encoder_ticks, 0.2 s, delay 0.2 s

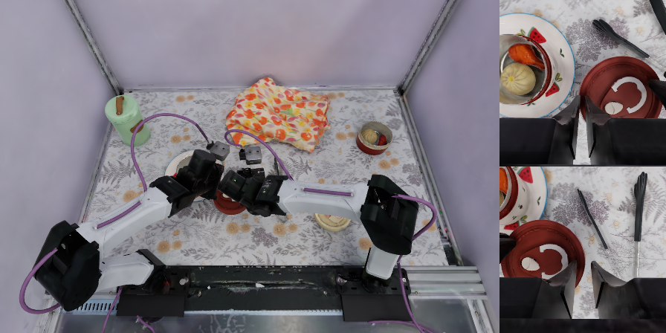R joints 66 102 71 -29 37 48, 240 32 109, 72 12 -69, 14 -99 -2, 22. L joints -37 69 40 -17 -7 -9, 259 137 110, 63 -30 -72, -43 -90 0, 8. Camera -176 19 937, 52 2 -86, 0 -100 -2
2798,3208,2853,1714,2470,2598,22,1626,2831,2498,1849,1969,1946,8

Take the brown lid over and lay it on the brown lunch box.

2798,3208,2853,1716,2471,2598,0,1626,2831,2496,1850,1971,1947,0
